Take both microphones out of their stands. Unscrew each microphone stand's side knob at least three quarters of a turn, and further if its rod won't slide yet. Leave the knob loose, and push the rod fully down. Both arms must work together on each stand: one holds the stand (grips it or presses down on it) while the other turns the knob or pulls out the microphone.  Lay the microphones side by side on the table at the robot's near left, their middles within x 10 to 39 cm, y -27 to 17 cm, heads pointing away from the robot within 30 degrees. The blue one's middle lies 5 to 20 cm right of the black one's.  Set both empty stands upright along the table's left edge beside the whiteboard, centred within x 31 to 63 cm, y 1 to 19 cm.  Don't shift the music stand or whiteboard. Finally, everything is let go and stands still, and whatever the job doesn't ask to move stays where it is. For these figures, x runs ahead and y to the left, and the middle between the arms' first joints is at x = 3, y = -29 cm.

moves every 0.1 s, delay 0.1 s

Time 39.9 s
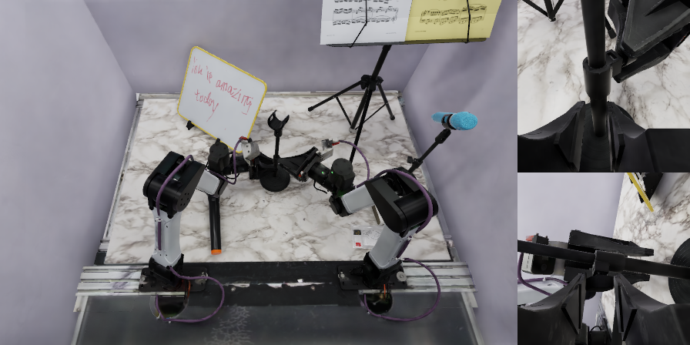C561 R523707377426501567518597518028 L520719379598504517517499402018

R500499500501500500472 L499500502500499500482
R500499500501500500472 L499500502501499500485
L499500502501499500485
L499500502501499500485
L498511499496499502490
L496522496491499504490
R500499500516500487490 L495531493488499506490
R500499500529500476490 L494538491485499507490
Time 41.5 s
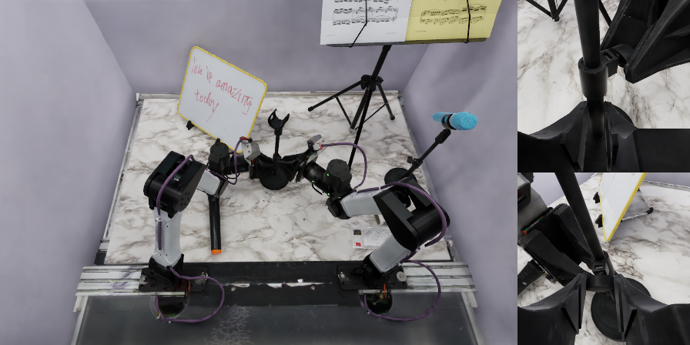C561 R522705378426500568566518573028 L520719381598504519519500402016

R500499492552499454490 L495540484482502508490
R501499492560499448490 L495540484482502508490
R501499492564499445490 L495540484482502507490
R502499493566498443490 L496540483482502507490
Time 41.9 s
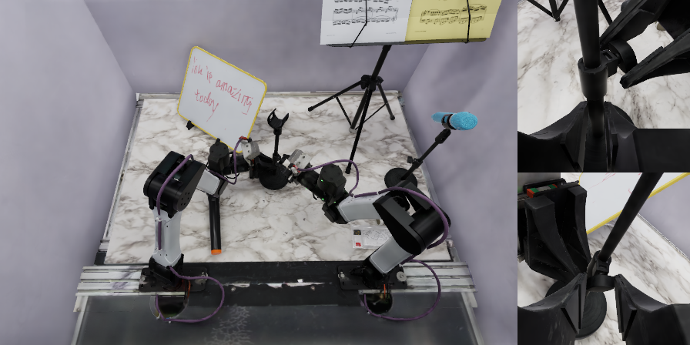C561 R520705377427502568557448563028 L520719381598504520520500402016

R502498493568497442490 L496540484482502508490
R502499493557497452490 L495540484482502508490
R501500492546498462490 L495540484482502508490
R502499492529498476490 L495540483482502508490
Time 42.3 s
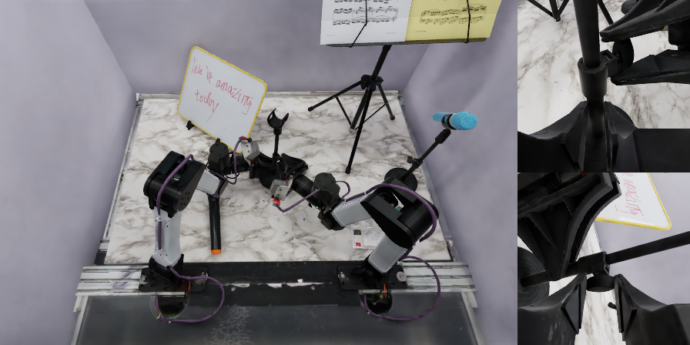C561 R520707376426503568517404523028 L520719381598504520520500402016

R502499492518498487490 L495540484482502508490
R502498492509498494530 L495540484481502508490
R502499492506498497530 L495540484482502508490
R502498492503498499529 L496540484482502508490
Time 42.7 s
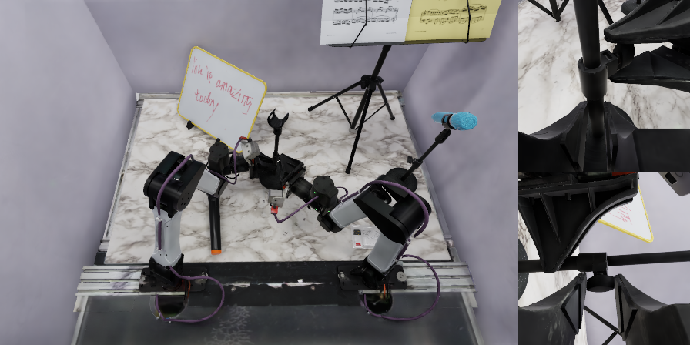C561 R519706376426503567505401510054 L520719381598504520520501402016

R503500493 L495540484481501508490
R503502494 L495540484481501508490
R502500496 L495540484482502508490
R501498499 L496540483481502507490
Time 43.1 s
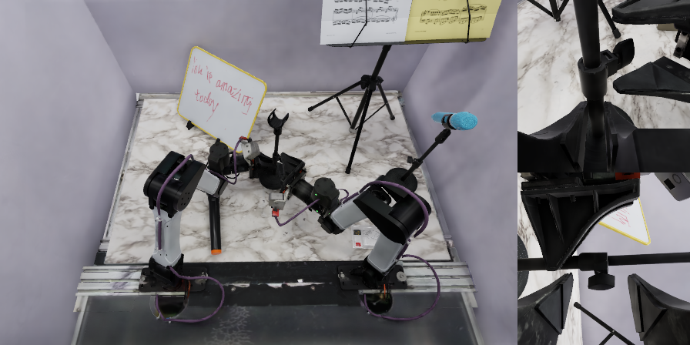C561 R520707374425503566504400509058 L520719381598504520520501402016

R501497500483500516500 L496540483481502507490
R500497500465501531500 L495540483481502508490
R501497500449501545500 L495540483481502508490
R501500501438501551500 L496540483481502508490
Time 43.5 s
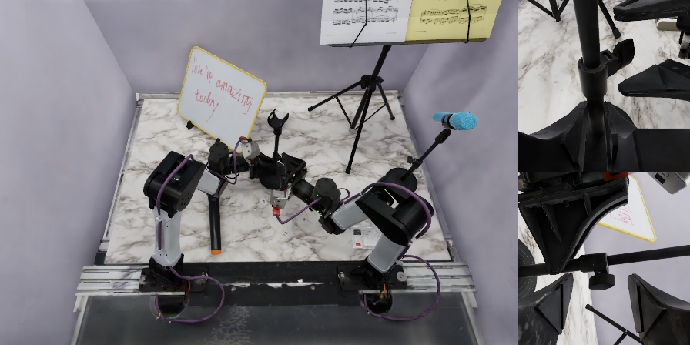C561 R520705373425500566523406526058 L520719381598504520520501402016

R501505504432500554500 L496540483482502508490
R501509505429500555500 L495540483482502508490
R500505508441500545500 L495540483481502508490
R499501507454500535500 L495540483481502508490
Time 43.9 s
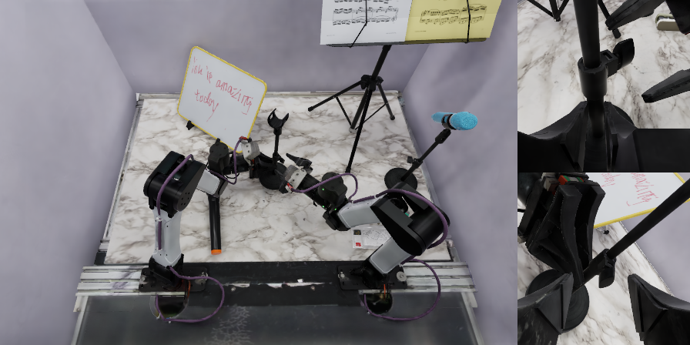C561 R521706373425500566559455567058 L520719381598504520520501402016

R500496508468500526500 L496540483481502508490
R499493507462500532500 L496540483481502508490
R500494507452500541500 L495540483481502508490
R499493507441500549500 L495540483482502508490
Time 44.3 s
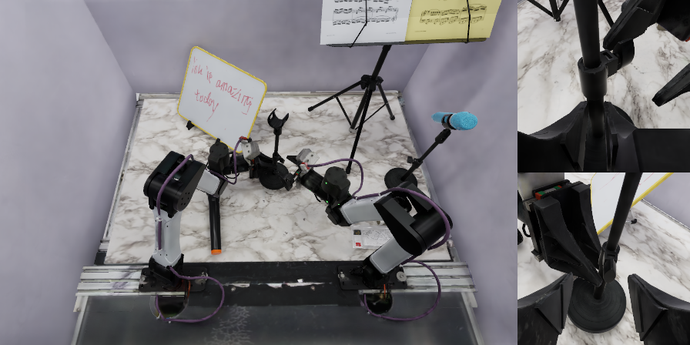C561 R522706374425500566566497575058 L520719381598504520520501402016

R499494507435500554500 L495540483481502508490
R496497505432499556500 L495540483481502508490
R495501504430499557500 L496540483481502508490
R496497505431499558500 L495540484481502508490
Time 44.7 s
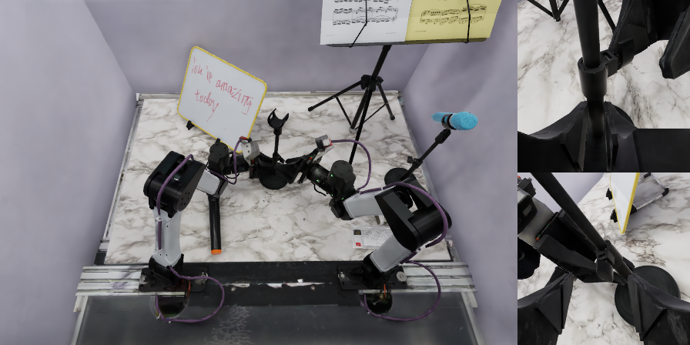C561 R523706375426501567554559559058 L520719381598504520520501402016

R497490506433501560500 L495540483481502508490
R499489509445501551500 L495540483481502508490
R501491510457502541500 L495540484481502508490
R503492511473502527500 L495540484481502508490
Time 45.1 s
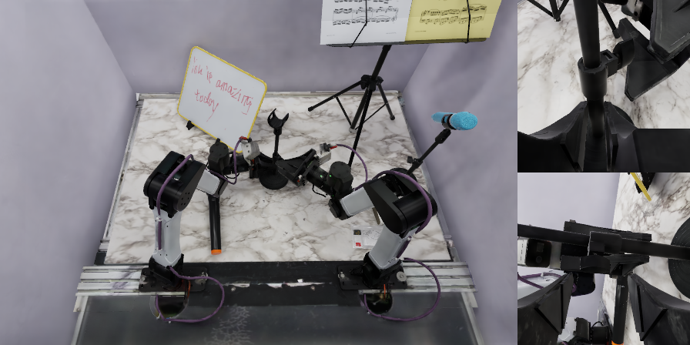C561 R521709374425503566509600505058 L520719381598504520520501402016

R504491511485502517500 L495540484481502508490
R504491510493502510500 L495540484481501508490
R504494510496502506500 L495540484481501508490
R504498510497502503500 L495540484481502508490
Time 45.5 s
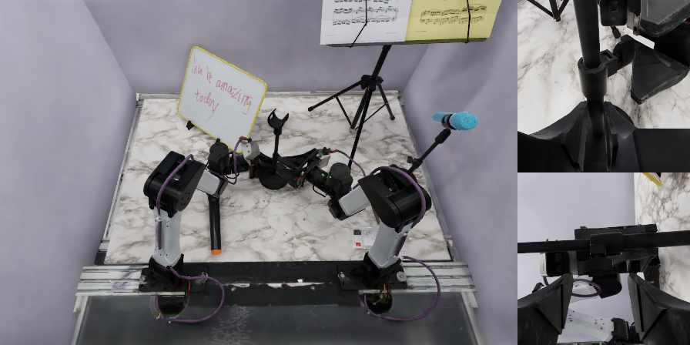C561 R521707375425501566496600494058 L520719381598504520520501402016

R503500510498502502500 L495540483481502508490
R503500509 L496540483481502508490
R501500507 L495540483481502508490
R500498504 L496540483481502508490
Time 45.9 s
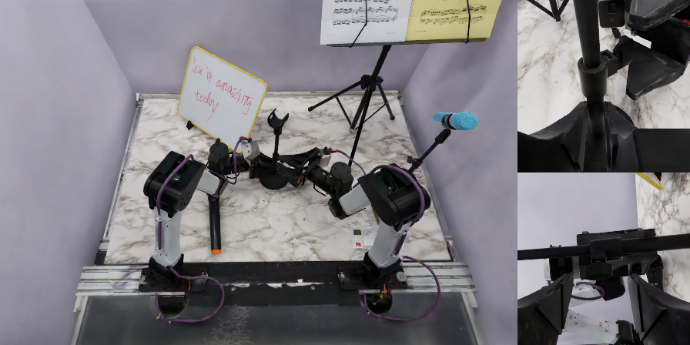C561 R522708376426501567494599491058 L520719381598504520520501402016

R500498502 L495540483481502508490
L495540483482502508490
L496540483482502508490
L496540483481502508490
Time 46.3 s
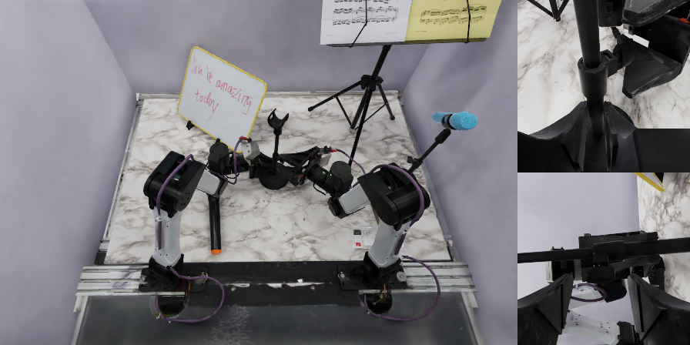C561 R522707377426500567493599492058 L520719381598504520520501402016

R501500505 L495540483481502508490
R502499510 L495540483481502508490
R502500509 L495540483481502508490
R501501505 L495540483481502508490
R499504499 L495540483482502508490
R499505498 L495540484481502508490
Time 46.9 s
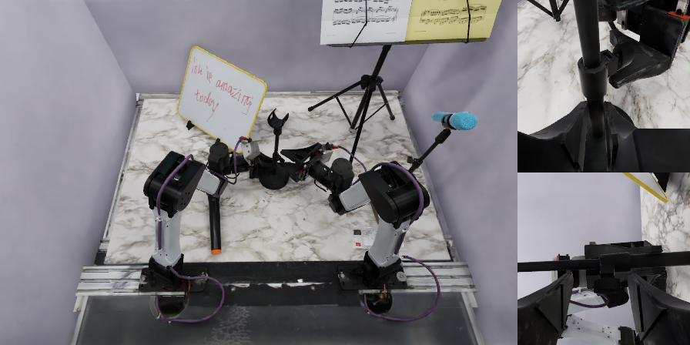C561 R524706380427499568492600494058 L520719381598504520520501402016

R498505498 L496540483481502508490
R498505498 L495540484481502508490
R499504499498499499460 L495540484481502508490
R499504499498499499460 L495540484481502508490
R499504499498499499460 L495540484481501508490
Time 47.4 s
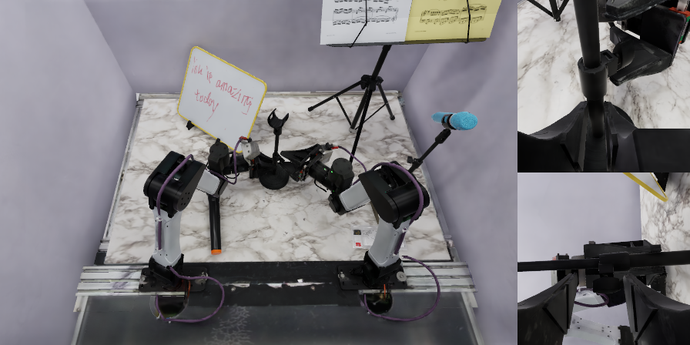C561 R524708380426501568494599491028 L520719381598504520520500402016

R499497499501500500473 L495540484482501508490
R499497499501500500472 L495540484482501508490
R499497499501500500472 L495540483482502508490
R500497499519500485490 L495540483482502508490
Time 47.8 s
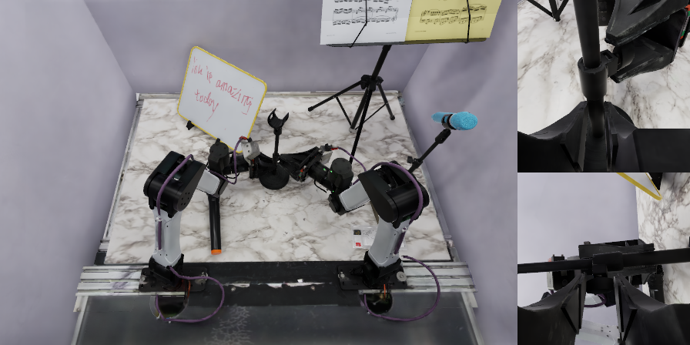C561 R524708380426501568494599491028 L520719381598504520520500402016

R500497499537500470490 L495540483482502508490
R500498500553500456490 L495540483482502507490
R500499500561500448490 L495540483481502507490
R500500500565500444490 L495540483481502507490
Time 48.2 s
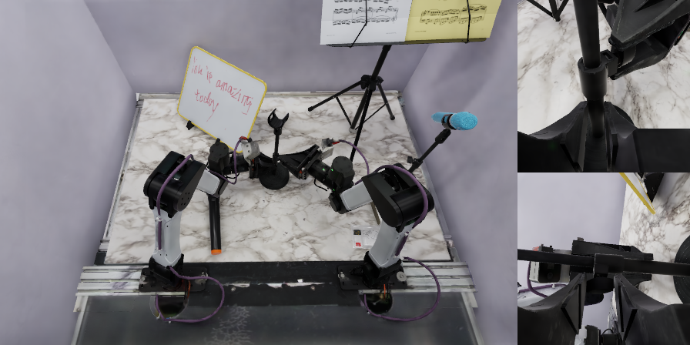C561 R524706380426500567522594525028 L520719381598504520520501402016

R500502500568501441490 L495540483481502508490
R499501498557501450490 L495540483481502508490
R498500497547501458490 L495540483481502508490
R499501497548501457490 L495540483481502508490
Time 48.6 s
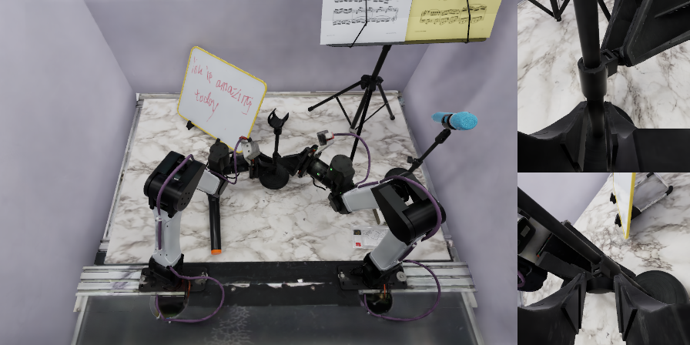C561 R522704379425499567557550565029 L520719381598504520520501402016

R500502497554501452490 L495540483481502507490
R501502497561501447490 L495540482481502507490
R502503497565501444490 L496540481481503507490
R504503498566502443490 L496540480481503507490
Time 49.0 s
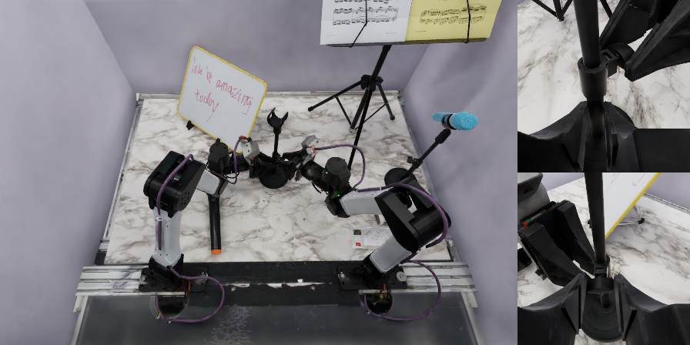C561 R521704378425500566565485575029 L519719382598504522522501402016

R505503499567502442490 L496540480481504507490
R505503498557502452490 L497540479481504507490
R505504497546502461490 L497540479481504507490
R506503498531502475490 L496540479482504508490
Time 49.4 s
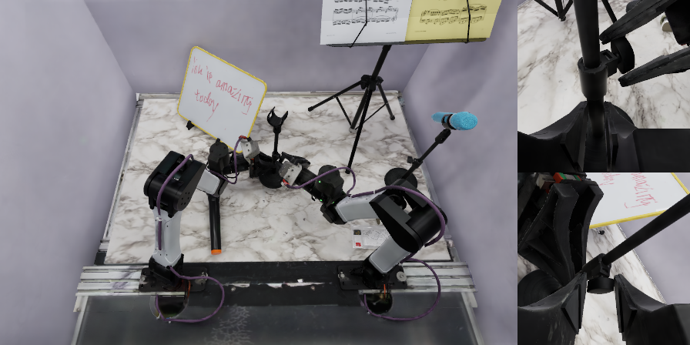C561 R519705377424502565541424551029 L519719382597504522522500403016

R506502498519502485490 L497541479482504508490
R506501499510502492526 L497540479482504508490
R506501499506502496526 L496541479482504508490
R506501498504502498525 L496541478482505508490
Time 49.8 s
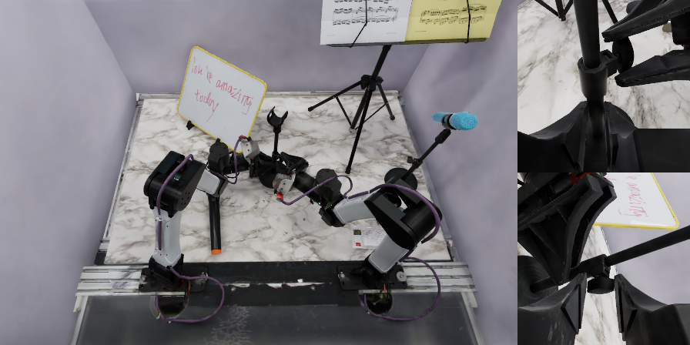C561 R519705377424503564531413540051 L519719382597504522522501402016

R506502498503502499500 L496540479481504507490
R505503498 L496540479481504507490
R504505499 L496540479481504507490
R502504499 L497540479481504507490
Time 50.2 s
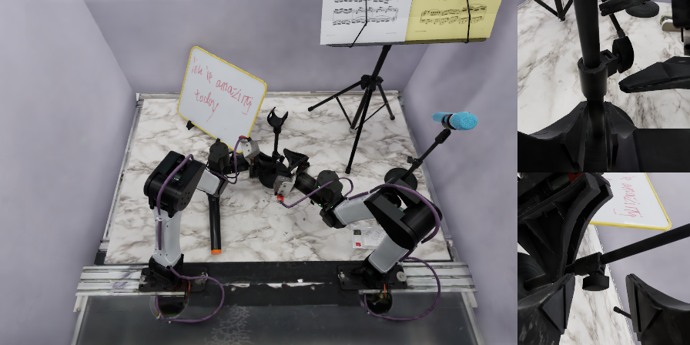C561 R520705377424501565530412536053 L520719382597504522522501402016

R512504490 L497540479481504507490
R523504480 L496540479481504507490
R526501478 L496540479481504507490
R517488486484500518500 L496540479481504507490
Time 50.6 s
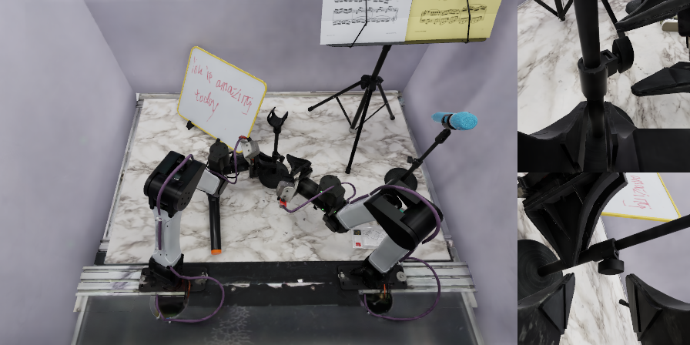C561 R525710371425506566528412540053 L520719382597504522522501402016

R506482496467501534500 L497540479481504507490
R500466500462496532470 L496540479481504507490
R499451500462490523470 L496540479481504507490
R497432502469485514477 L496540479481504507490
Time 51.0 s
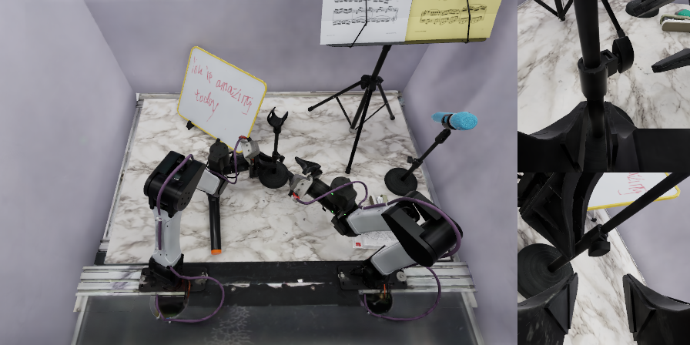C561 R529701372426501567549433556025 L520719382597504522522501402016

R496428498470482508500 L496540479481504507490
R495447493467479502500 L496540479481504507490
R495463489462478498500 L496540479481504507490
R497462487462478498500 L496540479481504507490
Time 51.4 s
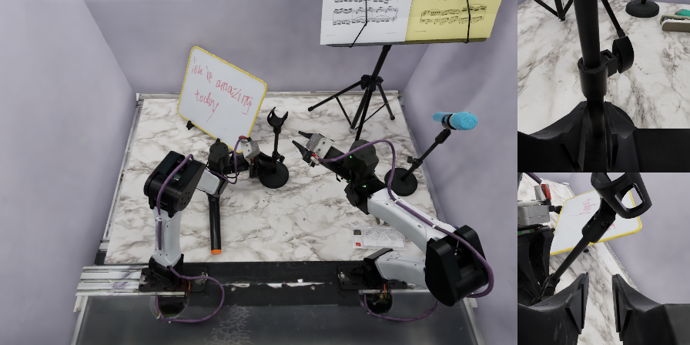C561 R530671377418501557547445569024 L520719382597504522522501402016

R498455485464478499500 L496540479481504507490
R496454485464478500500 L496540479481504507490
R494456484464478500500 L496540479481504507490
R480467482463477500500 L496540479481504507490
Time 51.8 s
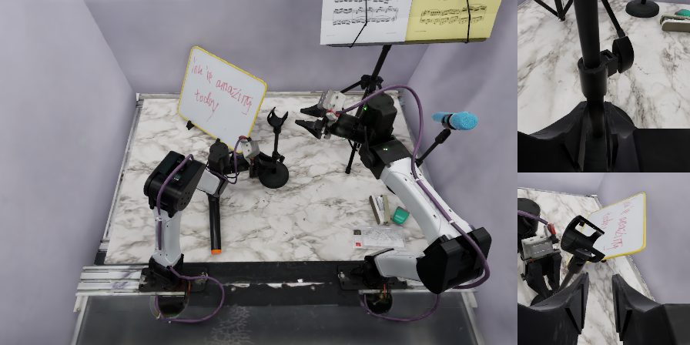C561 R530650379410509542535461585024 L520719382597504522522501402016

R467476481463477501500 L496540479481504507490
R463494479467480500500 L496540479481504507490
R465506477471484500500 L497540479481504507490
R473509476477488500500 L496540479481504507490
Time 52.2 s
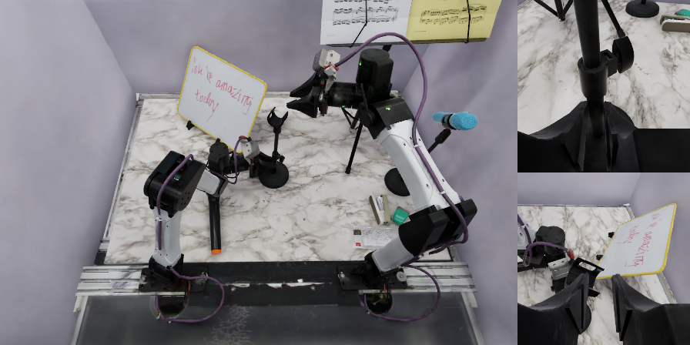C561 R520644381404516523521482596024 L520719382597504522522501402016

R480502479483491500500 L496540479481504507490
R484494482487493501500 L496540479481504507490
R486492484490493501500 L496540479481504507490
R488494485490494501500 L497540479481504507490
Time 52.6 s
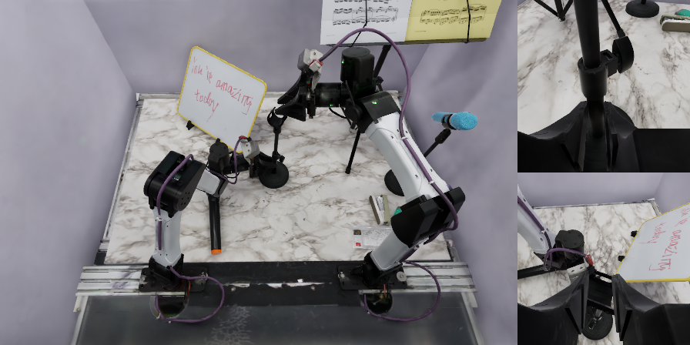C561 R514645380403518518516492598024 L520719382597504522522501402016

R489495485491494501500 L496540479481504507490
R489495486491494501500 L496540479481504507490
R489494486491494501500 L496540479481504507490
R491493486492494501500 L496540479481504507490
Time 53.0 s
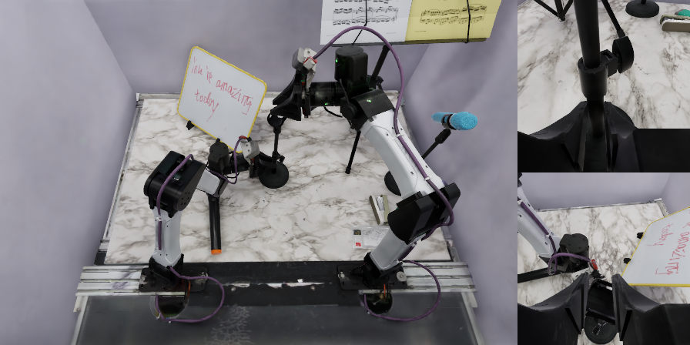C561 R512646380403518515515495599024 L520719382597504522522501402016

R494494486493495501500 L497540479481504507490
R497494485494495501500 L497540479481504507490
R498494485494495501500 L497540479481504507490
R499494485495495501500 L496540479481504507490
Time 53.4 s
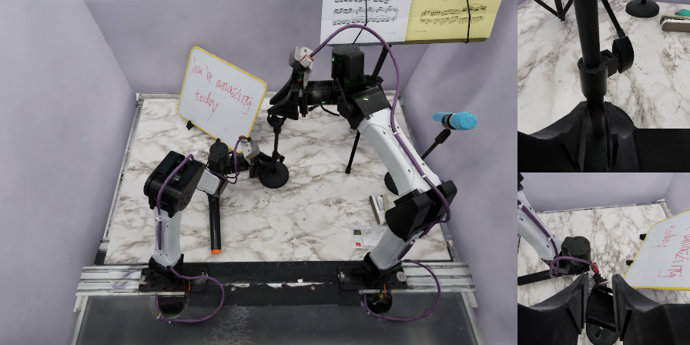C561 R511646380403518514514497599024 L520719382597504522522501402016

R499494485495496501500 L496540479481504507490
R499494487495496500500 L496540479481504507490
R499494490497497500500 L496540479481504507490
R500495493 L497540479481504507490
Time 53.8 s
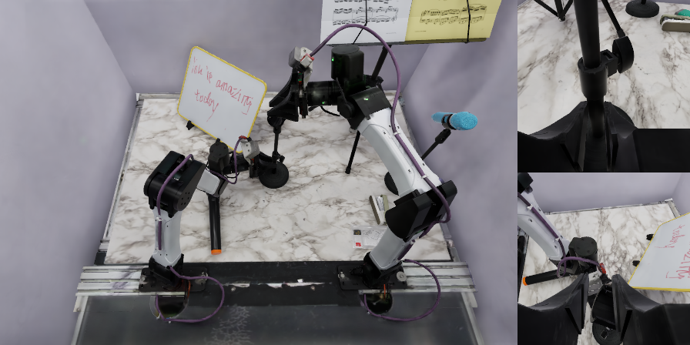C561 R510644377402517510511500599024 L520719382597504522522501402016

R500501497 L496540479481504507490
R500505500 L496540479481504507490
R500504501 L496540479481504507490
R500503502 L496540479481504507490
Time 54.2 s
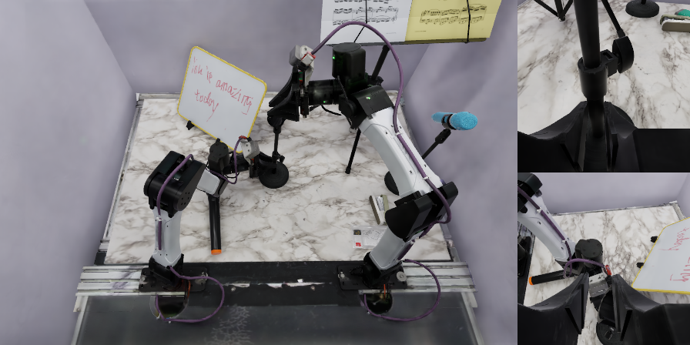C561 R510643376402517509509501600024 L520719382597504522522501402016

R500503502 L496540479481504507490
R500503502 L496540479481504507490
R500503502 L496540479481504507490
R500503502 L496540479481504507490
R500503502 L497540479481504507490
R500503502 L496540479481504507490
R500503502 L496540479481504507490
R500502502 L496540479481504507490
L496540479481504507490
L496540479481504507490
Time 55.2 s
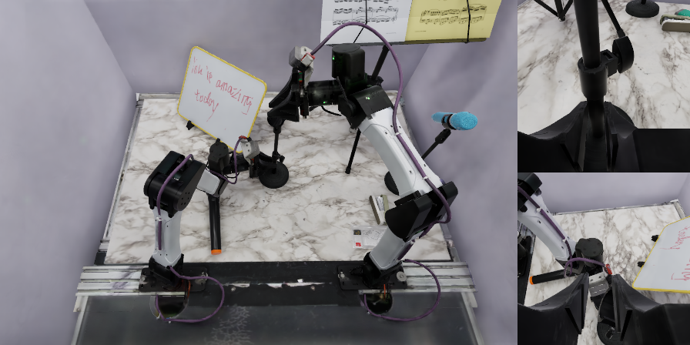C561 R510644376402518509509502600024 L520719382597504522522501402016

L496540479481504507490
R499510503 L497540479481504507490
R499520505 L496540479481504507490
R500531506496500498500 L496540479481504507490
R501530505494501497500 L496540479481504507490
R504537502489503494500 L496540479481504507490
